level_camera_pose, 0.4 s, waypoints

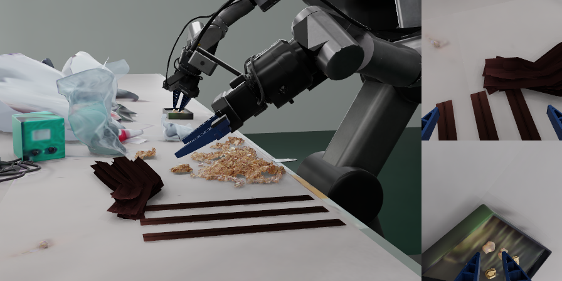R -118 269 1824, -29 90 31, -77 -42 48, 21. L -39 184 817, -81 59 3, 5 1 100, 101. Camera 311, 0 21 98, 100 0 0
R470567706471590531423458548021 L490546454419559503505501600101

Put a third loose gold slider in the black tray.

R473559703471591531422459548045
